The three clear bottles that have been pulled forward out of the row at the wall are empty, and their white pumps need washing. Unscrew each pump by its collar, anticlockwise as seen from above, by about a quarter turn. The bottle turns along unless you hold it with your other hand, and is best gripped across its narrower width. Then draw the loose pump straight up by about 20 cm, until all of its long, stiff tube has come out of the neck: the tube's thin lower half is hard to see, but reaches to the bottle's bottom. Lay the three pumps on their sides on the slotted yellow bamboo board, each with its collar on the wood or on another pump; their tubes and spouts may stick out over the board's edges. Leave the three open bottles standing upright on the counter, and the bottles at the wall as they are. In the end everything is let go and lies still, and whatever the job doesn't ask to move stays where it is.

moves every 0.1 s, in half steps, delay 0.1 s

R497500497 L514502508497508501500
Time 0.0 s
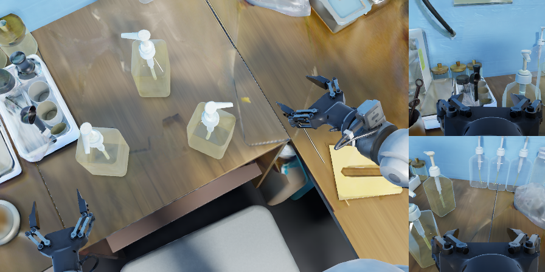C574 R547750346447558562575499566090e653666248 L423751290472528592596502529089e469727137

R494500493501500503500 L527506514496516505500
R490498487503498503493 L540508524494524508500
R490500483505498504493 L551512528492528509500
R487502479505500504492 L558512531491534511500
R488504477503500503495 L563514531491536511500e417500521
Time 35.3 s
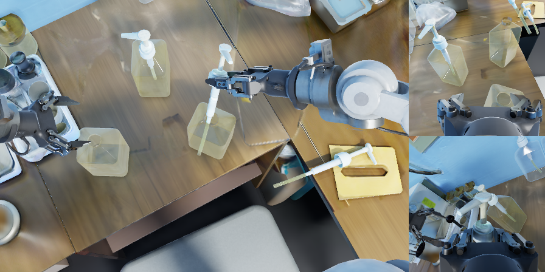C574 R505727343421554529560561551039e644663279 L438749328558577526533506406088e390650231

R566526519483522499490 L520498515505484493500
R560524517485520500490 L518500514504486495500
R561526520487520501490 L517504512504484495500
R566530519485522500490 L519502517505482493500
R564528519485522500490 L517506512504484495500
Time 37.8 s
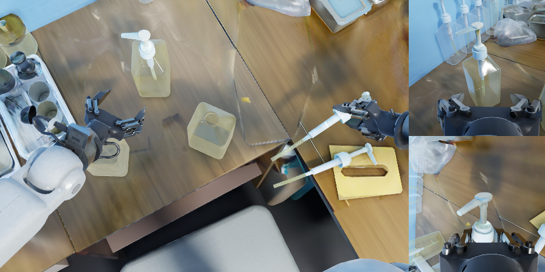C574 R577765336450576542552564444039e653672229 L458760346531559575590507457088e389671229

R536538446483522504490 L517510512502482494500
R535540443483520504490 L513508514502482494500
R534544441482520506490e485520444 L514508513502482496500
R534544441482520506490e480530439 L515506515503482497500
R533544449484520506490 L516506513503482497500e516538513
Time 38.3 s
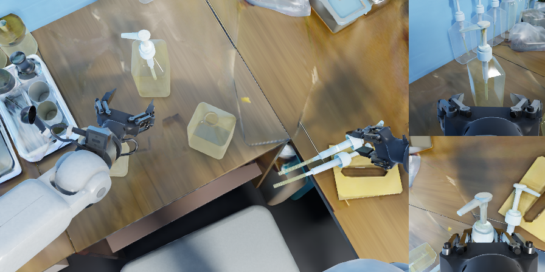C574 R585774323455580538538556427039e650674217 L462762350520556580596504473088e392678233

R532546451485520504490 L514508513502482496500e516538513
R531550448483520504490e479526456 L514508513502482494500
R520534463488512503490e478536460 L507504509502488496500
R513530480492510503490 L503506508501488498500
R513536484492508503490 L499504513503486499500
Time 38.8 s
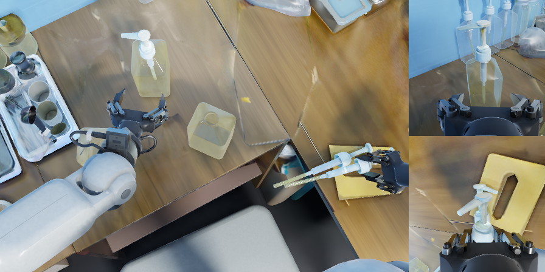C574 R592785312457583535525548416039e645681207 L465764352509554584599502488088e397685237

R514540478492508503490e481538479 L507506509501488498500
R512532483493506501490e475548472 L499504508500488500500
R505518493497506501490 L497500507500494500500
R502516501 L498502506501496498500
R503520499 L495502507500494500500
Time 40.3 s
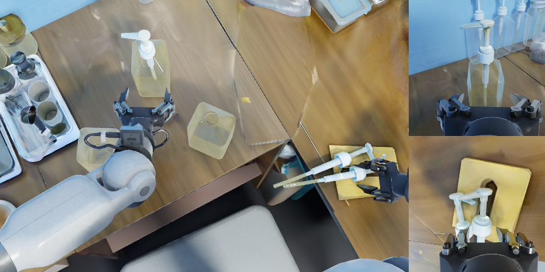C574 R594797308457584532520544412053e636697200 L468765354502554584600499498088e401690241

hold
hold
R509480493
R516458487
R508440491502494496500
R496432498505488493500e498484484
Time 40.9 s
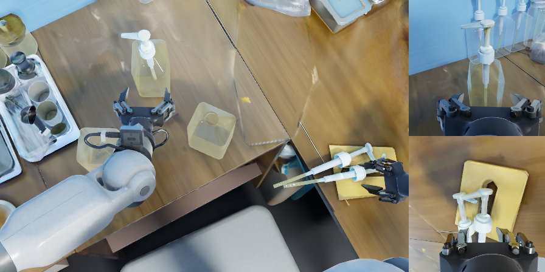C574 R596791307457584533520544413053e636695198 L468765354501554584600500499088e401690241

R490442502507488494500e493496486
R478450517507486494500
R463454526508482492500
R450448535510478491500 L500498500
R469470522505486493500
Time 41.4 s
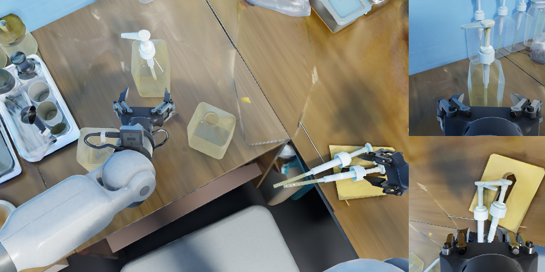C574 R589776311459585532536547420053e638693200 L467765354501554584600500499088e401690241

R466472523507484494505e507516529
R457468529508480491505e511520540
R442458538510476491500
R440462538512476492500
R440466538513476490500
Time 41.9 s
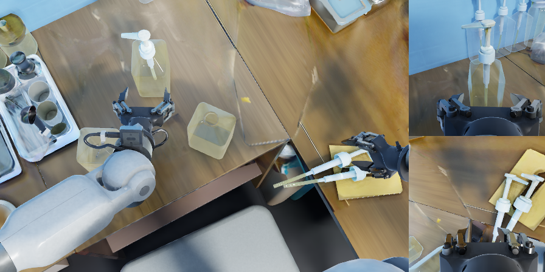C574 R580769317460586531550549429057e642695209 L467765354501554584600500499088e401690241

R445470533511478489500
R442472534514476488500
R438472534515474489500e512508573
R442476529512478492500e508508567
R443476532513480490505
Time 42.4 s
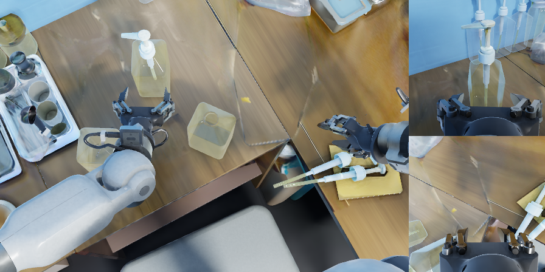C574 R567763326462586533567551446057e646695225 L467765354501554584600500499088e401690241

R438476532515478489505
R441478525515478491500
R443480526515478489500
R439480531516478487500
R441482525515480489500
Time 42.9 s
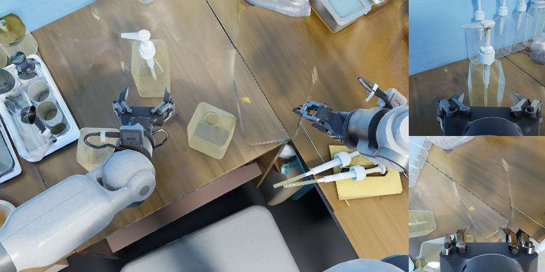C574 R553757333463585538579550465061e648691244 L467765354501554584600500499088e401690241

R441484525515480489500
R436484527515478489500
R445486527515478489500
R449488528517480486500
R443490528519480486500
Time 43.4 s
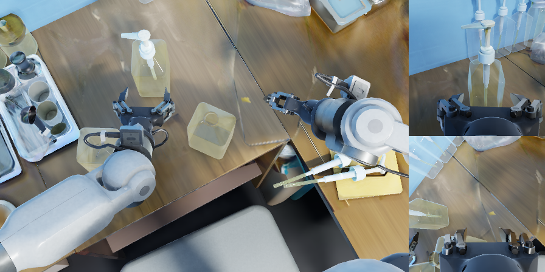C574 R536753341462581545586549485061e644671272 L467765354501554584600500499088e401690241

R453490523519478482500e416318631
R454498522517478481500 L501500498
R440498522517478486500
R442500519517480486500
R440500518516482487500 L500502500500498500500
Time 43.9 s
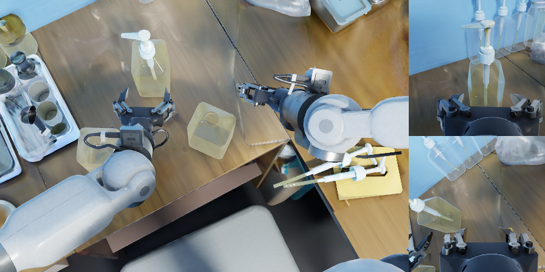C574 R523750348463577552591540506061e627641298 L467765354501554584600500499088e401690241

R434500522518482488500e415478562
R436498523518482488500
R434500517515482489500
R432498521518484488500
R434498522520484489500
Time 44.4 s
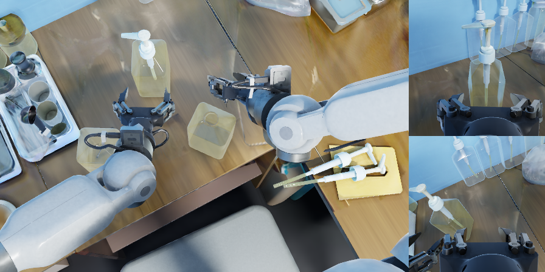C574 R508748354462571559593529524061e607635311 L467765354501554584600500499088e401690241

R429500518519482491500e420504535
R430502520520484489500e421510532
R433502519519486491500
R430502516519486491500
R437504514517486490500
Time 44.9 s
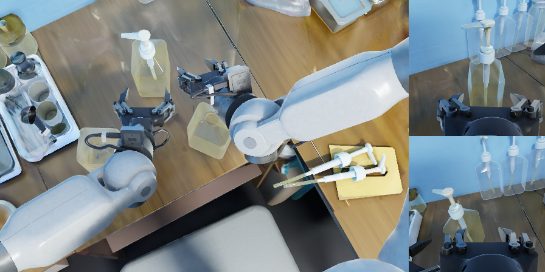C574 R491747361460563566590516540061e587635319 L467765354501554584600500500088e401690241

R443504511514488493500e445518516 L499500502
R455502509511492494500e464524513
R475506502506496496500
R478506499505496498500
R480506502506496496500
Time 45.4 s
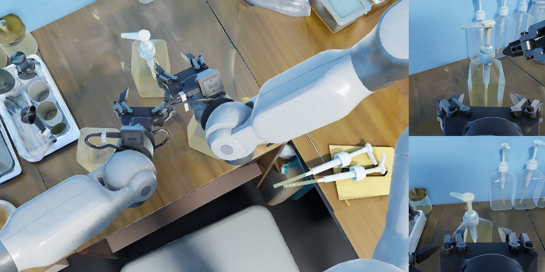C574 R480747363457558570587506548061e575639323 L467765354501554584600500500088e401690241

R480506502506494496500e489520506
R481504503505496498500e497524507
R488506503503498499500
R486506503503498497500
R486504503505498498500
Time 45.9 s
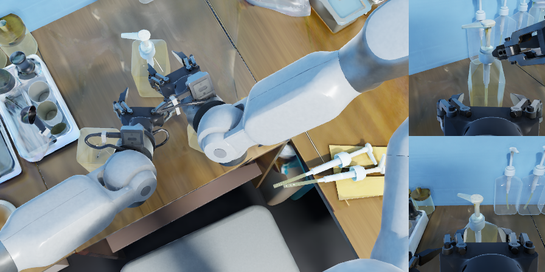C574 R476747364456556571586502551061e573641324 L467765354500554584600500500088e401690241

R485504500505496498500e494518504
R494504499e503516503
R500504500
hold
hold
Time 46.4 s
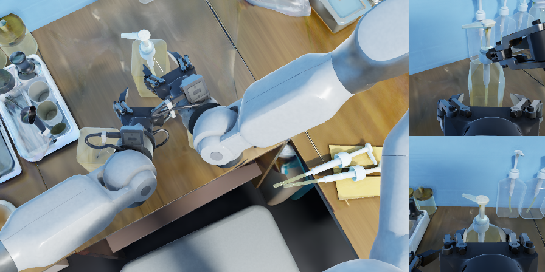C574 R474748364456554571585500553061e571644324 L467765354500554584600500500088e401690242

hold
R494512515 L499510517
R485522524 L501520533
R479530534 L497530547
R475536539 L495534552
R477532538e486540507 L492532549
R480530533e489538504 L493528543
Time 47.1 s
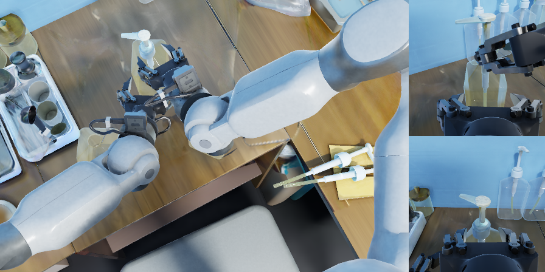C574 R469754371456554571585500553061e567648325 L468771364501554584600499499088e406693247

R484520522499500502494 L495520528e518520508
R493512512500500500494 L495512517e511518500
R497506503500500500462 L498506506500500500477
R497502501500500500465 L501500503502500501477
R498500499500500500476 L500500500500500500484
